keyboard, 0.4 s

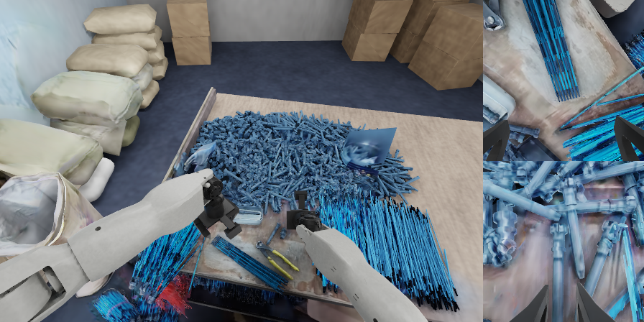R 211 843 462, 1 77 64, 100 -1 -1, 23. L -74 733 359, 8 99 -11, -77 0 -64, 89. Base. Camera 873, 0 75 66, 100 0 0

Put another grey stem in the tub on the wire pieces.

R> f7 w7 z2 L> x1
